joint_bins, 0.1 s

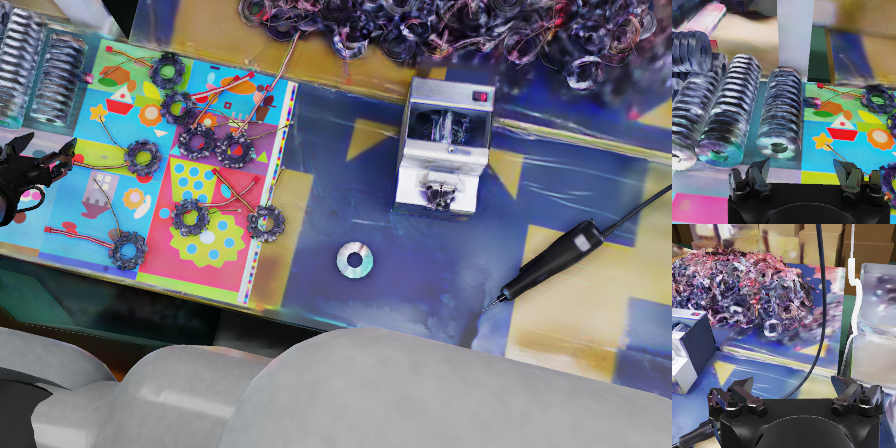R joints 84 -75 -85 116 4 -30 -78, 297 -463 269, 78 28 -57, 34 -94 0, 89. L joints 90 -2 6 -93 -91 -22 -7, 332 533 64, 72 4 -70, 9 -99 4, 72. Camera 108 12 1133, 18 4 -98, 23 -97 0

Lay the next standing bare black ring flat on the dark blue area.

128 128 128 128 128 128 128 255 128 126 128 131 131 125 129 208
